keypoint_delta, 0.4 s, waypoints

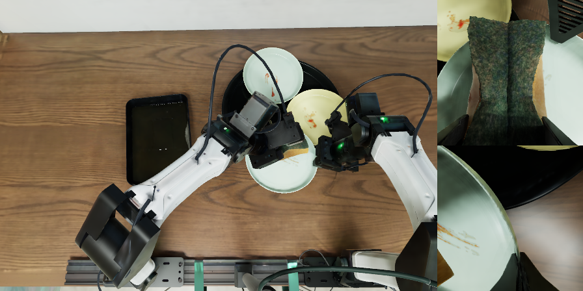R 233 764 225, -32 95 3, 93 32 -16, 3. L 125 726 253, 59 79 16, 26 1 -97, 49. Camera 866, -2 94 34, 100 2 0

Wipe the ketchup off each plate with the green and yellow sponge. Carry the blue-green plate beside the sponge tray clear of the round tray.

R500500500504501499496498501 L483549473482506537505507452
